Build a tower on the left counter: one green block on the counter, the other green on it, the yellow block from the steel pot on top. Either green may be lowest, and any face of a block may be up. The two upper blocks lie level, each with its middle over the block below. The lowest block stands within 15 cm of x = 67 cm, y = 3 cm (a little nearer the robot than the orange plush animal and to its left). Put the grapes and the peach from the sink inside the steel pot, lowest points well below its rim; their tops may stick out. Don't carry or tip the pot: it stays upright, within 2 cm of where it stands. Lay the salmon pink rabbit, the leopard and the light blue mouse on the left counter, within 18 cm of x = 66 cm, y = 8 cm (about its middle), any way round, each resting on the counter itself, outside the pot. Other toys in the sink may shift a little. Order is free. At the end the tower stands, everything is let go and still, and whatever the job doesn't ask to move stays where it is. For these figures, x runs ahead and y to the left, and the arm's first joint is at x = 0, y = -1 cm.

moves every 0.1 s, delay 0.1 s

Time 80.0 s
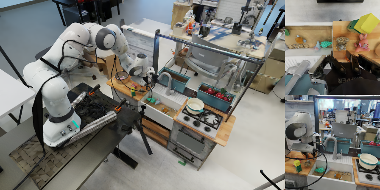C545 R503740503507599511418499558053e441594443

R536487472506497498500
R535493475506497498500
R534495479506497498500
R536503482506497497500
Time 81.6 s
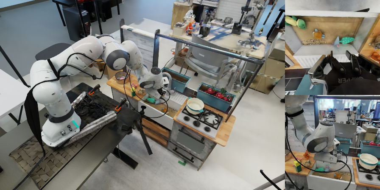C545 R533747487514595527417497556053e460606424

R506507501502497499500
R504505501501497499500
R504502502501497499500
R503500502501497499500
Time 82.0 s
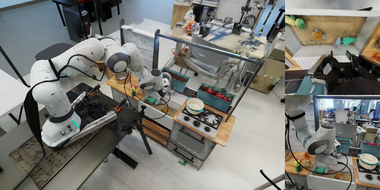C545 R534750486515595528417496556053e461608423

R502499502501497499500
R502499502501497499500
R501499501500497499500
hold
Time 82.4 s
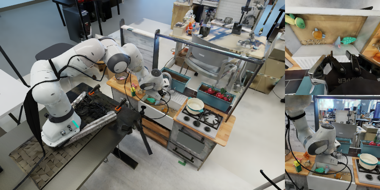C545 R534750487515595529417496555053e461609423

hold
hold
hold
hold
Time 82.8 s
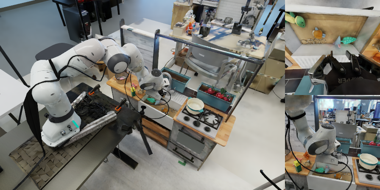C545 R534750487515595529416497554053e461609423

hold
R501515500500501501500
R501530501501502501500
R502542502501503502500
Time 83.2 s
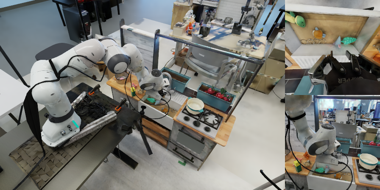C545 R534751487515595529416497554053e461611423

R503550503501503502500
R504553505500503501500
R505539506
R506530509
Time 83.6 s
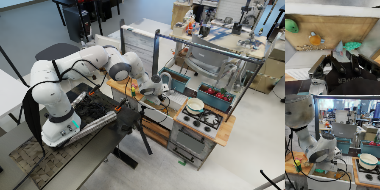C545 R534762486514595529417496555053e462621423

R506522512
R505516513
R504513512
R503510509
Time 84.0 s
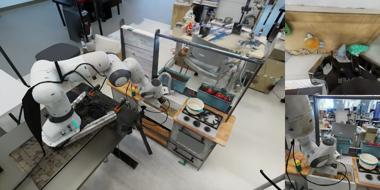C545 R535771487515594530417496556053e461631423

R502508507
R501506506499501502460
R500504505499501502460
R499502504499501502460
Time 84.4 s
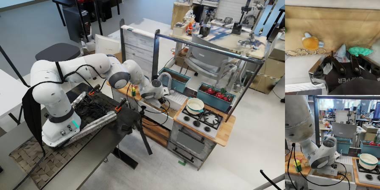C545 R536773488515594530417495555047e460635423

R498501504498501502460
R497500504498501502467
R497500504498501502474
R498500503498501501474
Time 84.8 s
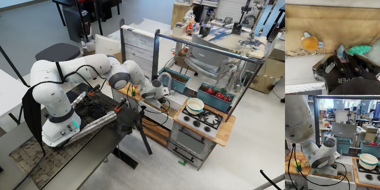C545 R536773489514594530417495556026e459635424

R499501501499501500474
hold
hold
R501500498
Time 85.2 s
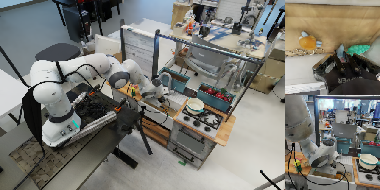C545 R535773490514595529418495556026e459636425

hold
R499491497
R496481495
R495465493
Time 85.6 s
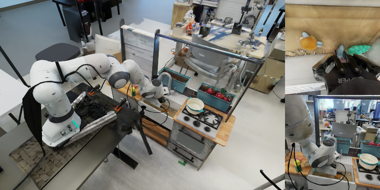C545 R536773489514595529418495556025e459635425

R492450491
R489435488
R488423487
R485417487
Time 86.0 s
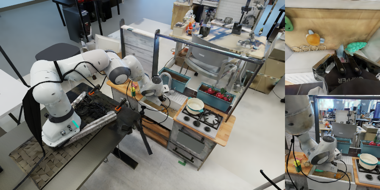C545 R537765488515595528418496557025e461626424

R480415486
R478435488
R477457490
R478476491
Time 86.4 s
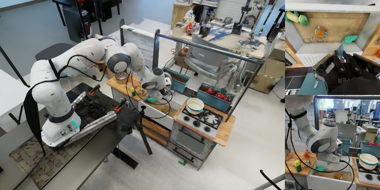C545 R538747487516595528418497557025e461608423

R480489492
R483493494
R486493496
R487493496
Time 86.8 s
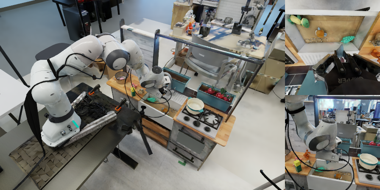C545 R535743486516595528418497557025e461603422

R488495496
R489499495
R492502496
R496504498
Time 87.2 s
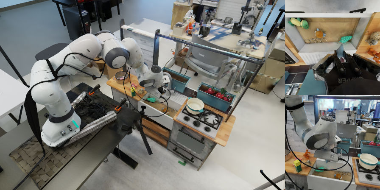C545 R533740485515594529418495557025e461600420

R499504500
R501503501
R503502502
R503502502
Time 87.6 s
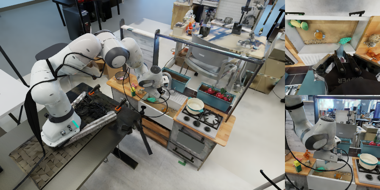C545 R532741484514595529418495556025e461599420

R503502502
R503502502
R503502502
R503502502
R503502502
R502502502
R502503501
R501503501
R500503501
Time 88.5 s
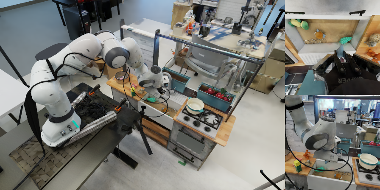C545 R532741484514595529418495557025e461599420

hold
hold
hold
hold
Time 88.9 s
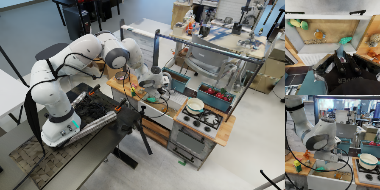C545 R532742485514595529418495557025e461599420

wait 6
R495477501
R491455503
R473441509501501499490
R454434512
R441446511
R436461507499502501490
